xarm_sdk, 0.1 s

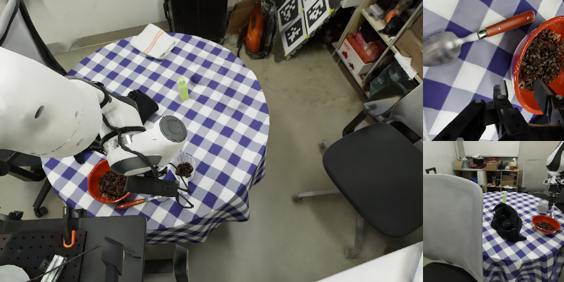R 322 -288 97, 3 44 -90, 5 90 44, 36. Camera 11 -503 921, 46 -2 -89, -5 -100 0
arm.set_servo_cartesian([321.8, -287.8, 97.3, 154.1, 0.0, 176.6])
arm.set_gripper_position(346)

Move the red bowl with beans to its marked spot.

arm.set_servo_cartesian([321.7, -280.2, 84.1, 154.4, -0.2, 176.6])
arm.set_gripper_position(352)
